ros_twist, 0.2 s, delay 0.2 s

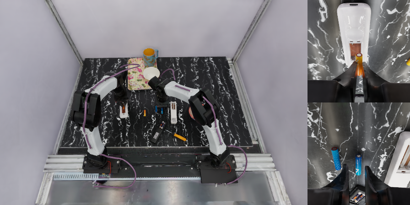R 326 -22 26, 21 0 -98, 0 -100 0, 25. L 332 213 65, 13 1 -99, 12 -99 1, 9. Camera -176 14 958, 50 1 -86, 0 -100 -1

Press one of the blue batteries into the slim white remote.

right_twist: {linear: {x: 0.001, y: 0.000, z: 0.005}, angular: {x: 0.00, y: 0.00, z: 0.00}}
right_gripper: {position: 0.026}
left_twist: {linear: {x: 0.002, y: 0.001, z: 0.002}, angular: {x: 0.00, y: 0.00, z: 0.00}}
left_gripper: {position: 0.000}
